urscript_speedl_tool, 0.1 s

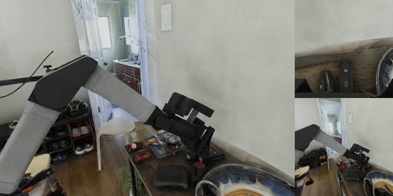R 172 373 468, 78 56 27, 33 0 -94, 50. Camera 438, -2 33 94, 100 6 0

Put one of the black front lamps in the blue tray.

speedl(in_tool([0.009, 0.009, 0.103, 0.00, 0.00, 0.00]), a=5)
rq_move(84)
